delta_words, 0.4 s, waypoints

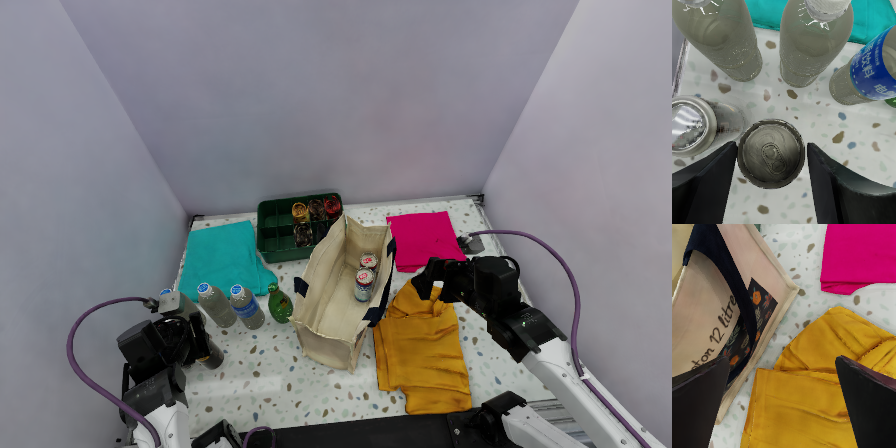R 217 669 362, -36 48 80, 92 32 22, 85. L -359 732 240, -20 65 74, 96 -1 27, 56. Camera 901, -2 78 62, 100 2 0

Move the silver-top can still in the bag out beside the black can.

R tipaway 0 L left 5 up 5 away 18 tipaway 7 cw 2 tipleft 3 close 41
